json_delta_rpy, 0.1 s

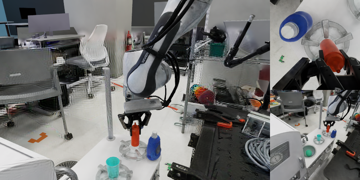R 608 -167 105, -1 0 -100, 71 70 0, 33. Camera 281 425 567, 45 -81 -37, -88 -48 0

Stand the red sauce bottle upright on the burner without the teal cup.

{"arm": {"position": {"x": 0.3, "y": -0.2, "z": -2.3}, "grip": 0.00}}
